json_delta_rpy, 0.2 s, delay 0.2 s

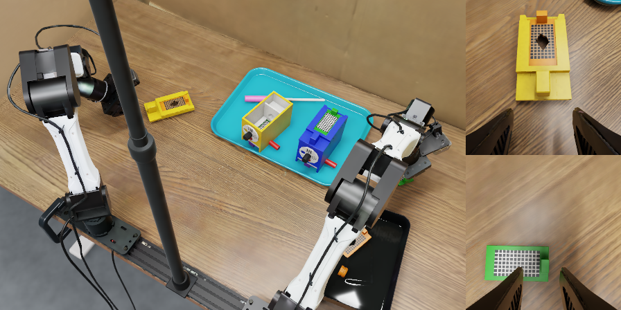R 517 -346 75, 39 -30 -87, -61 -79 0, 28. L 335 400 71, 55 -45 -71, -63 -77 0, 50. Camera -259 -285 1067, 48 29 -83, 51 -86 -1

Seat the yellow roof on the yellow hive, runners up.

{"right": {"position": {"x": -0.2, "y": 0.1, "z": 0.6}}, "left": {"position": {"x": -0.1, "y": -0.3, "z": 0.1}, "grip": 0.57}}
